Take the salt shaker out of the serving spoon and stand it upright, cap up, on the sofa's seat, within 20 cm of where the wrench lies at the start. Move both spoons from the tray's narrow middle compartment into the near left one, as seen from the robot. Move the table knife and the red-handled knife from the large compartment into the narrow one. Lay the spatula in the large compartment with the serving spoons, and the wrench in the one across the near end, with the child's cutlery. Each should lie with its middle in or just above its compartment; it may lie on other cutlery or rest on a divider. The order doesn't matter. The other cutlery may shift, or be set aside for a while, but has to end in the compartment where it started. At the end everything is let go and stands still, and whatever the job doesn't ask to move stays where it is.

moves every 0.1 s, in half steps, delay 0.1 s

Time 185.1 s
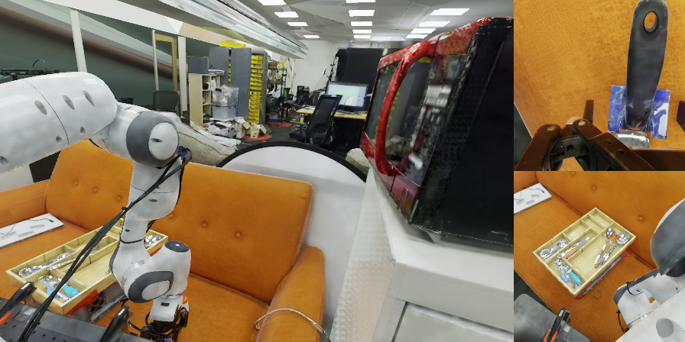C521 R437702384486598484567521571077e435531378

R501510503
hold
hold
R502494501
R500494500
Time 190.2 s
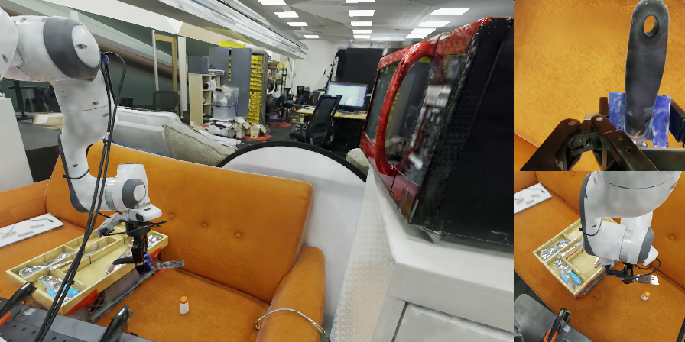C521 R408658425513597479467524591053e393494381

R452494566498438499490
R448498564498438499490
R443504564498438499490
R439512564498438499490
R434518564498438499490
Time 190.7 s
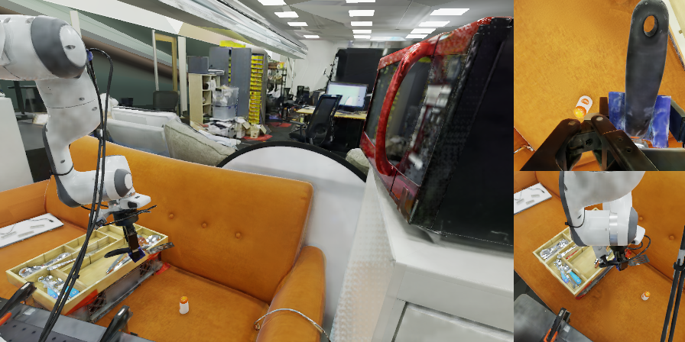C521 R397654435520597484438525575053e385495381

R432524565498438499490
R430526564496438498490
R429528566496436500490
R428528568496436500490
R430528569497438501490
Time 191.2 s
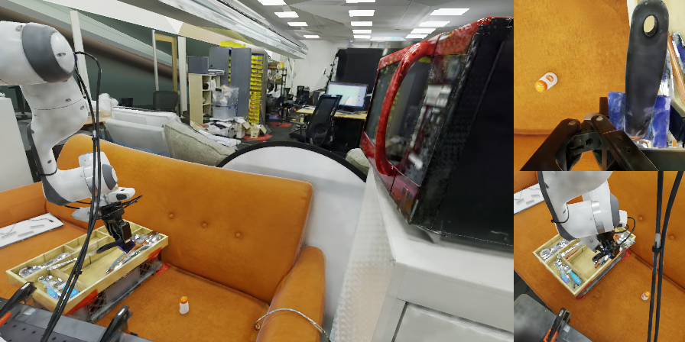C521 R383654444526596491417527548053e378498381

R437534563497440501490
R444538558497442501490
R456554548497454501490
R464568538497466501490
R477578529497478501490
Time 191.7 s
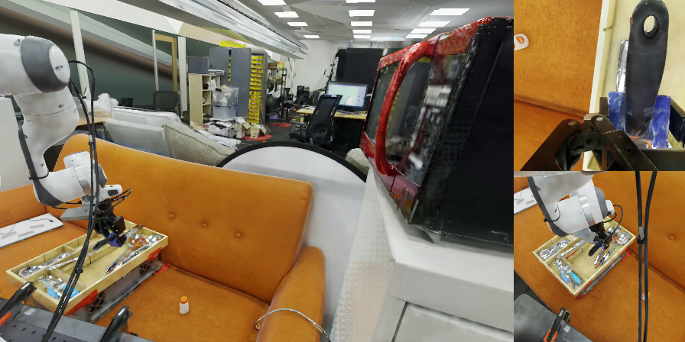C521 R372657452528596498407528523053e374504382

R487580523499484502490
R493576519499488502490
R496564518501490503490
R495554520501490503490
R493548519503490504490
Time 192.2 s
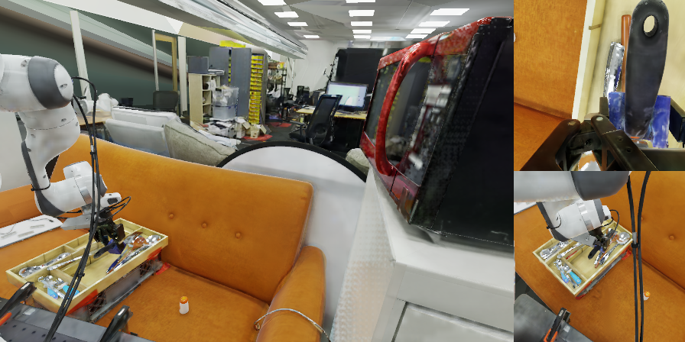C521 R371667452529596497407529520053e373512385

R493544519503490504490
R494544517503490504490
R495544515503492504490
R495544515503492504490
R495538515503492504490
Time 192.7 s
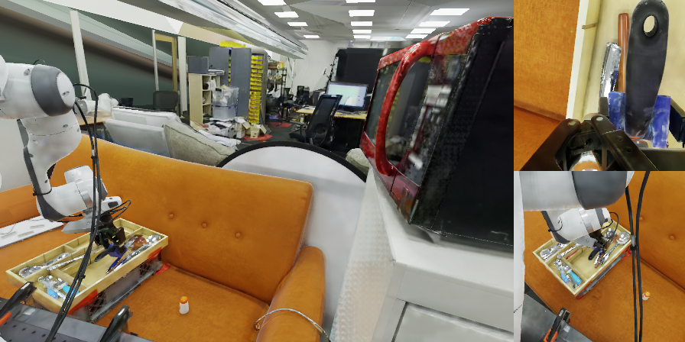C521 R371670452529596497407529520053e372515385

R495532515503492504490
R495528515503492504490
R495524515503492504490
R496524514503492504515
R494524513503492504515
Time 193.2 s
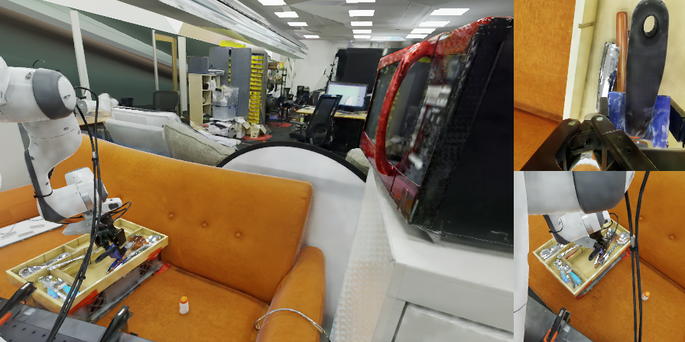C521 R371671453529596497407529520053e372517386

R495522511503492504515
R497518507503494504510
R500512504
R503506504
R504500502
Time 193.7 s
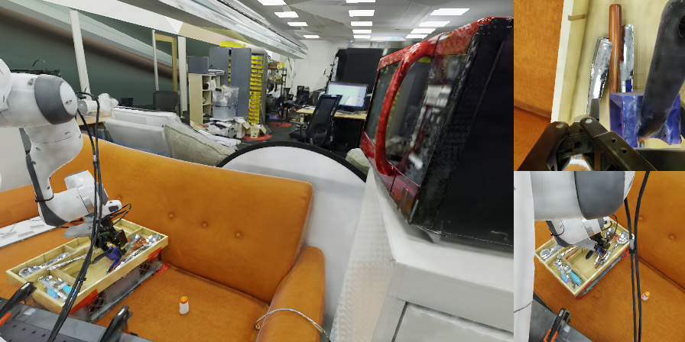C521 R370675454528596500405528517068e372519386

R504496500
R501496498
R499496497
R497496496
R497496496
R497496496
R497496496
R499496497
R500496496
R502496496
R502496496
R502496496
R502496496
R502496496
R502496496
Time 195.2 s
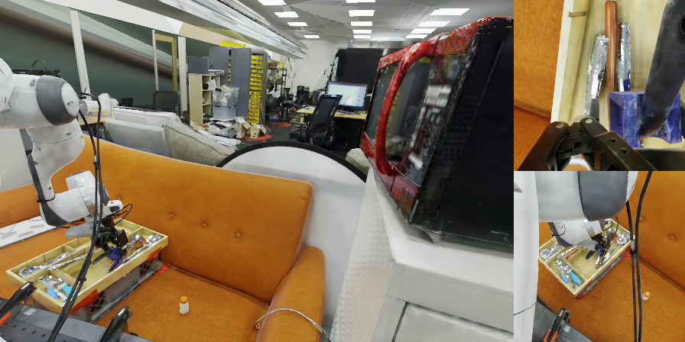C521 R370675455528596500405527517068e373520386

R502498496
hold
hold
hold
hold
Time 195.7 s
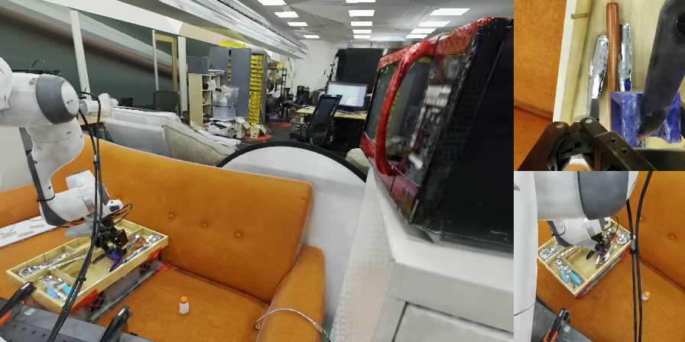C521 R370674454528596499405528517068e373518386

hold
R495476502
R490450502
R488418497
R487396490
R489382473491508509500
R490376456486516520500
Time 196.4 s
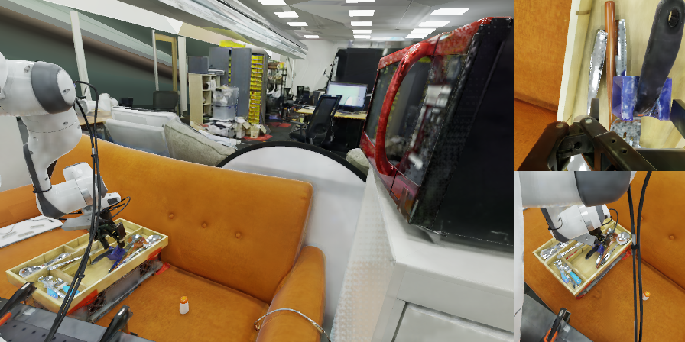C521 R368663455527596500405526518068e376509384

R491376438481524531500
R496376428479526536500
R499376422478528538500
R496378419479528539500
R492390423480524537500
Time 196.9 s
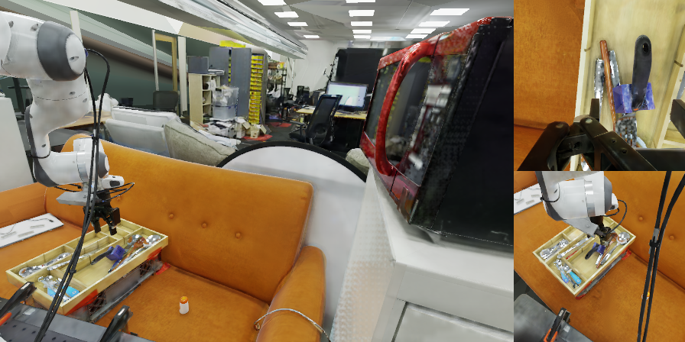C521 R367641445505599487405509531068e388491378

R490402431482522534500
R490434451487516523500
R491462472492510512500
R490486484497504507500
R486496493497502505500
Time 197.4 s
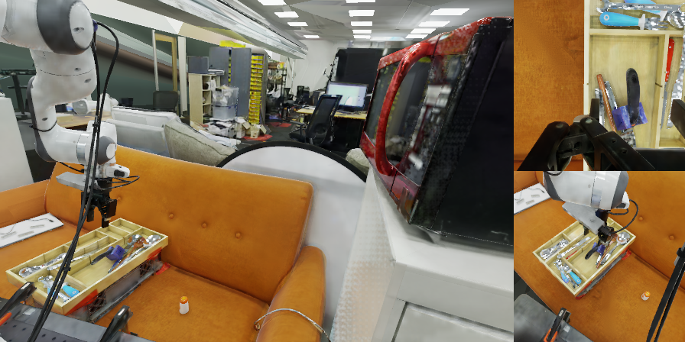C521 R367629437492598481408500539068e397480371

R486500498497504505500
R489498504497504505500
R493498506
R497498507
R498498508
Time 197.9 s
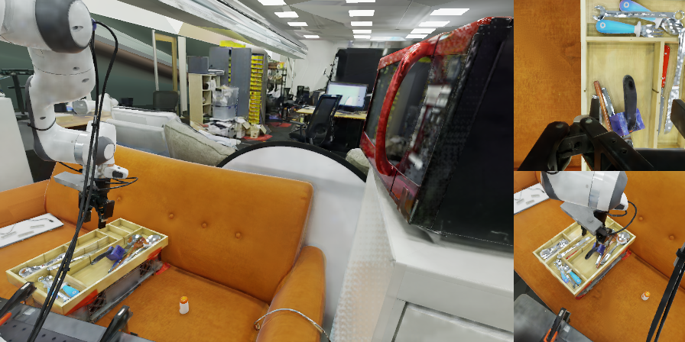C521 R366629436489597480408498540068e397479371

R499500506
R500500504
hold
hold
R499504502
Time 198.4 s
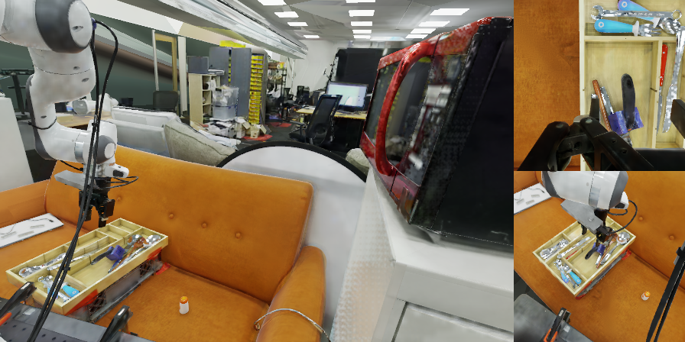C521 R366628436489597480408498540068e397479371

R499504502
R499504502
R499504502
R499506502
R500506500
R500504500
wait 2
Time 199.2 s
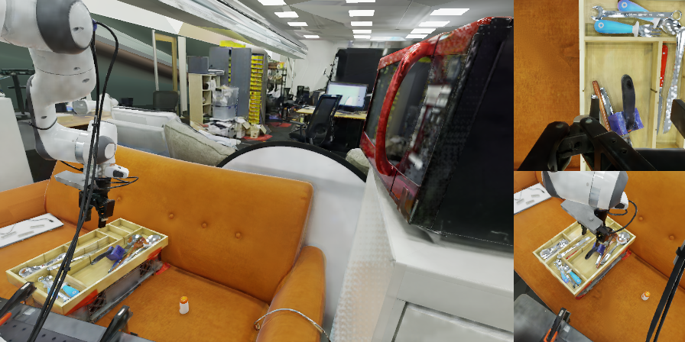C521 R365629436489597479408498540068e397480371

hold
hold
hold
hold
hold
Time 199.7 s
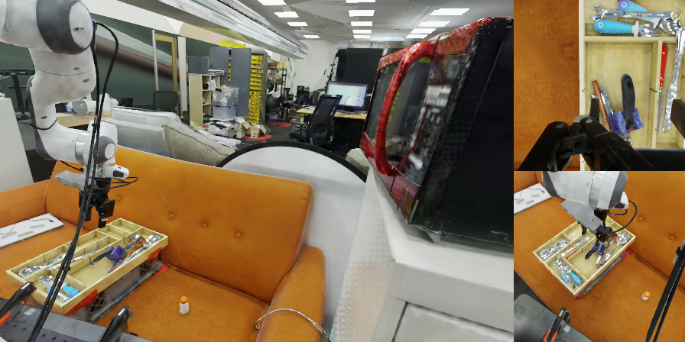C521 R366629436489597479408498540068e397480371

hold
hold
hold
hold
hold
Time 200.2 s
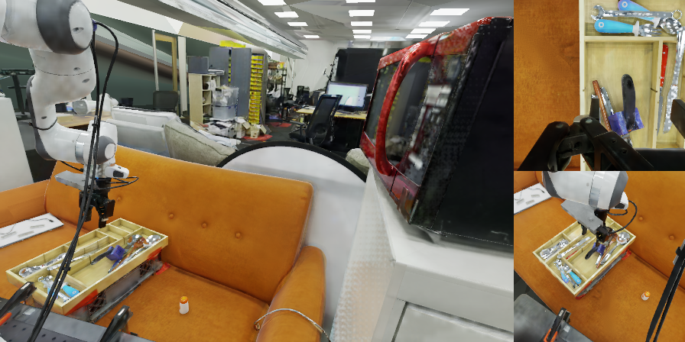C521 R366629436489597479408498540068e397480371

hold
hold
hold
hold
hold
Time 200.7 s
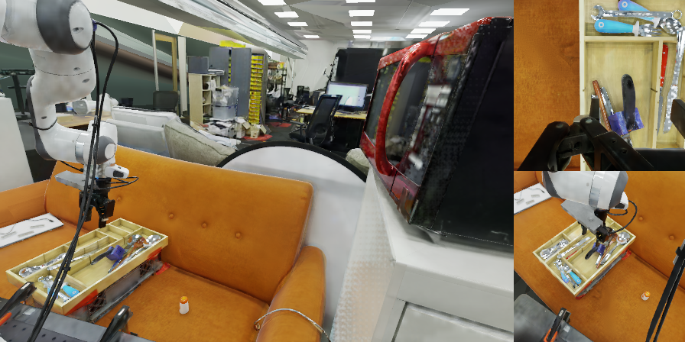C521 R366629436489597479408498540068e397480371

done
